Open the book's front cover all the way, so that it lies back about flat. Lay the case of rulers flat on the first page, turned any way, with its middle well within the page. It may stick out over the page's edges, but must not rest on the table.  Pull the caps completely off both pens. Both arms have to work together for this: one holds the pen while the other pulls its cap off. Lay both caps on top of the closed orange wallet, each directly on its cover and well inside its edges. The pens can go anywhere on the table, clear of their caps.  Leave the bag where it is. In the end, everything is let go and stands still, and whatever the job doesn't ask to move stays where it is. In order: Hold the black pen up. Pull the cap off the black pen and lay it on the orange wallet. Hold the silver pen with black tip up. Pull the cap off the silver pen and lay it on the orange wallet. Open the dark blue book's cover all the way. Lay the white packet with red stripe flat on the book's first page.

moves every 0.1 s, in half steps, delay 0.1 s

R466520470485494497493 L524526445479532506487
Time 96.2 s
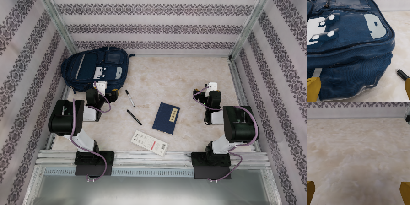C559 R579713399506539592600501493093 L433714405517538591598495483093

R432540442470488493493 L546552390459564512487
R391540419466480490488 L554538335456590516471
R376528411469476487491 L554516309460602516478
R374522414471476489487 L545504315470596514469
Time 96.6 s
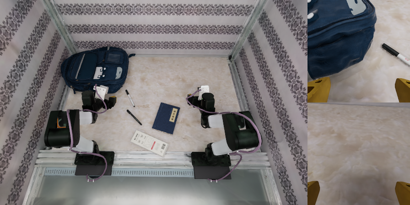C559 R565716391496548588600498505080 L435717392534551579592498461065

R378522415473478489491 L541502327476588513480
R379520417473478489487 L525494385485562509481
R374506426478476490491 L509476439497540507490
R366492436480474493487 L509474470502526502494
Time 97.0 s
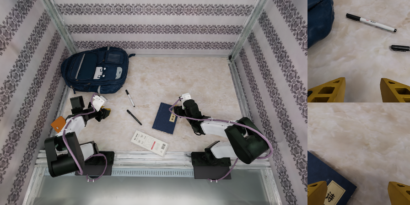C559 R540720376481560577596494529063 L436716373551562560575502434034

R362488438482474493491 L509478484504518499500
R361502432478472492487 L514482487504514497500
R364512426475472488491 L513480492503510495500
R364512428477472488488 L511478496503508495500
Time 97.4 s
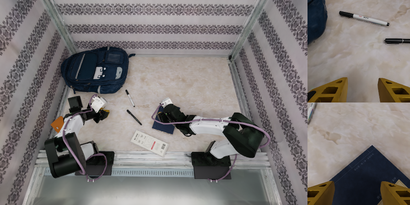C559 R514718365465567566587496550047 L436716370553564556571503430031

R362508428477470488492 L509478496503508493500
R373500442484474493490 L508480499503506495500
R385494452487478496494 L506488499
R433496470491488498500 L506496497
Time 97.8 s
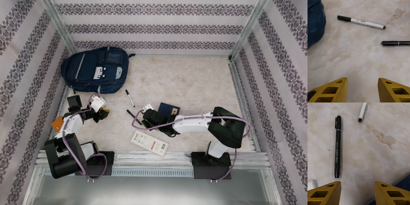C559 R491718355458573553576497565033 L437714370555562556569503428031

R468500482493494497500
R494504491493500497500
R497504493493500497500
R495502495
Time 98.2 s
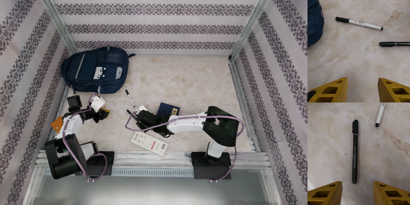C559 R485718353456574550573498568032 L437713369556562555569502427031

R493500495
R493500497
R495500497
R497502496
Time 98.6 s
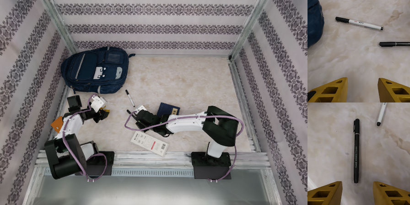C559 R485718353456575549574499568032 L437713369556562555569502427031

hold
hold
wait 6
R479522518503500506500
R458544534506500511500
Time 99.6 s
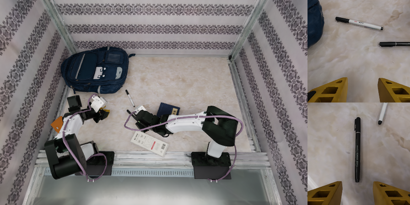C559 R485718352457576548573499568032 L437713369556562555569502427031

R460558536506500509500
R469552532506500509500
R479524528506500509500
R486514525506500509500
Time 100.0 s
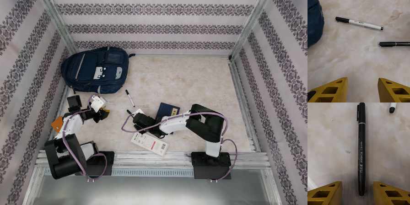C559 R481730354458578547573498568032 L437713369556562555569502427031

R492510520505500507500
R495508517505500505500
R501510514
R504514511
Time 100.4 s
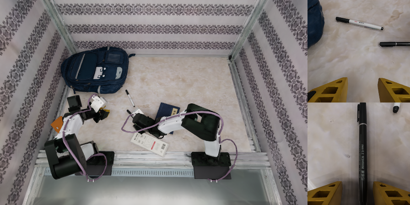C559 R480733355457577548574499568032 L437713370556562555569503427031

R504512511
R508510511
R510508508
R512508508
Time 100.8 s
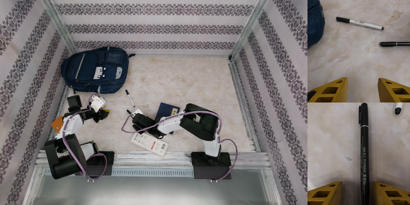C559 R479733355456576548574500568032 L437713370556562555569503427031

R514510508
R514510508
R512508508
R511508504
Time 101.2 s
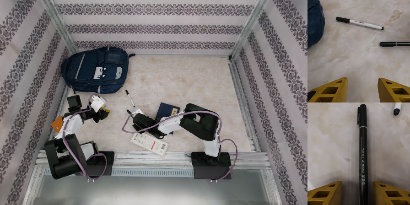C559 R479733356455575549574500567032 L437713370556562555569503427031

R509508502
R508508499
R508508499
R508508499
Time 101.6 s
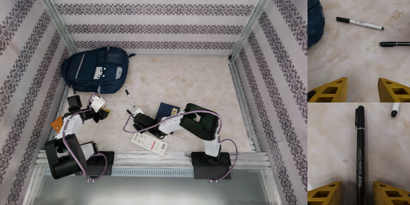C559 R479733357455574549574500568032 L437713370556562555569503427031

R506502499497500494484
R504498499497500494484
R504498497497500494475
R504498497497500494483
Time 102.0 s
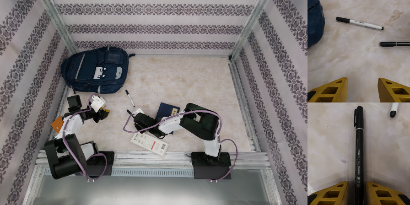C559 R480733357455574550574500568013 L437713370556562555569503427031

R504498497497500494491
R504498497497500494491
R504498497497500494491
R504498497
R504498497
R504474497
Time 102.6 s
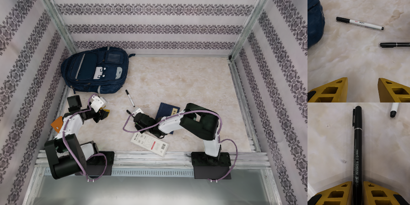C559 R479733357455574549574500568009 L437713370556562555569503427031

R504450497
R487438486499470496491
R469430475498442498491
R447434479501418508491 L510506468497530505500
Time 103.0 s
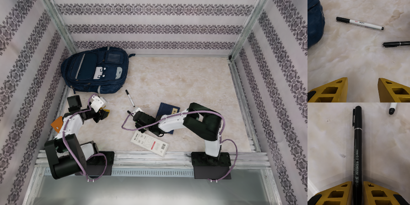C559 R481731356458579545570497572009 L437713370556562555569503427031

R432440482503404516491 L520514433492560512500
R432450486504400520491 L521514419485582515500
R433456488504400520491 L523516406478592514500
R435470492503406518491 L520512413478590510500
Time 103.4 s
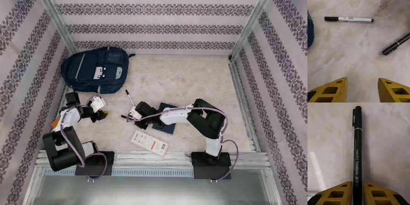C559 R477727356445581522537500593009 L437713367561568541550508414031

R442486493501414514491 L513510418475584509500
R448488504503436514491 L511510439477562506500
R448480516505456515491 L512508455480544502500
R459478512505474513491 L515508459481528497500
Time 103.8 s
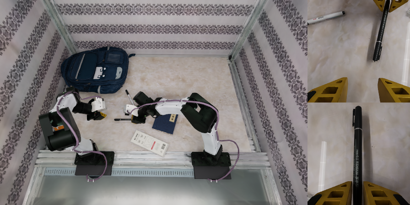C559 R471727359439580501503502600009 L436714363564575517517507402031

R466478504505482513491 L517508458481518495500
R475482497502488512491 L517508458480512493500
R477486496502492512491 L517506460480510493500
R476484500502494512491 L515506463480508493500
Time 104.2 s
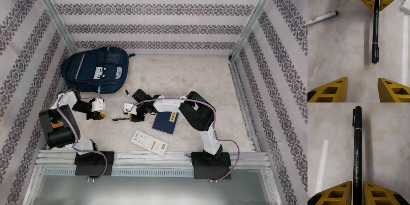C559 R469726360439579497496501600009 L436714362564576512511507401031

R476484500502494512491 L516504464480506493500
R476484502502496512491 L513504469482506493500
R480486504504496509491 L510500476487504494500
R483488505504498509491 L507500482491502496500
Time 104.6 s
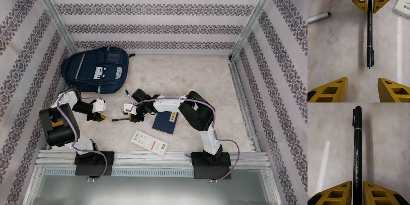C559 R468725359438578495495502600009 L437715360565576506508502400031

R487490507503500507491 L504498489
R493494505 L503498495
R496498503
hold
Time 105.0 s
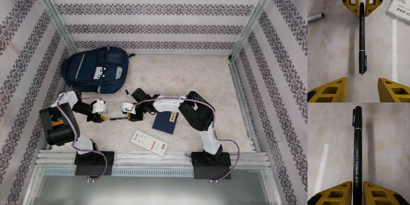C559 R466724360435576496494500600009 L438715358566575503507498400031

hold
R504504499
R504504499
R504504499
R504504499
R504504497
R504504497
R504504499
R504504499
R504502499
R502502498
R504504497
R504504497 L513518516504496501500
R504504499 L528534531509492502500
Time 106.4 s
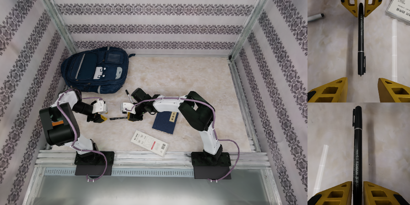C559 R466724360434575496494500600009 L438715358566575503507498400031

L536546528508492500500
L533546524508494500500
L521540514504496499500
L515536503500498498500
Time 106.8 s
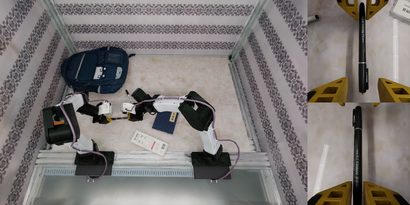C559 R466724360434575496494500600009 L444721358565575503506499400031

L508526500
L504520501
L501512506
L501510506
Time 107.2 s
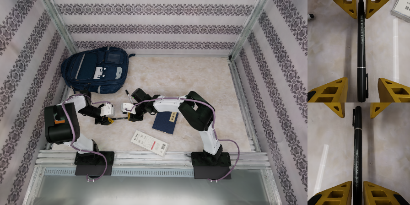C559 R466724360435575496494500600009 L445724358566575503506499400031

L501510504
L503510504
L500508502
L500504502
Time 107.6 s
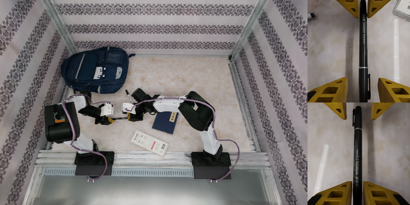C559 R466724360435575496494500600009 L445725358566575503507499400031

hold
hold
L500500500500500500470
L500500498500500500470
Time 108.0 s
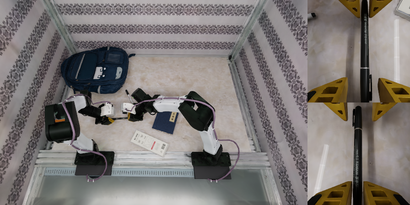C559 R466724360435575496494500600009 L445725359566575504507499400022

L500500498500500500489
L500500500500500500491
L500500500500500500491
L500500500500500500491
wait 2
R508498499500496500491 L497500496
R516496499 L495500495500502502491
R532496498502494502491 L489500494
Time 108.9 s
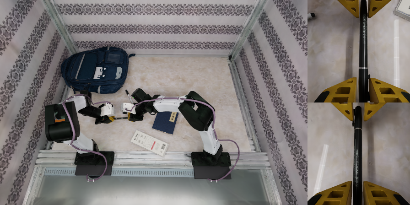C559 R466724360435576496494500600009 L445725358566575504507499400011

R551496499 L485498495
R569494501 L479498496
R586492504 L471500497
R593498507498498490491 L462504501503504507491
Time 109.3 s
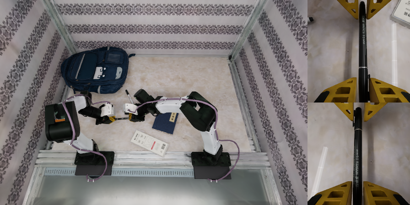C559 R469724360431572496493498600009 L446724357570572503508497400011

R589502508496500489491 L458508504504504511491
R553496500499500492491 L476500502501506508491
R527482491 L482496501501504508491
R511472492505496503491 L484496501501504508491
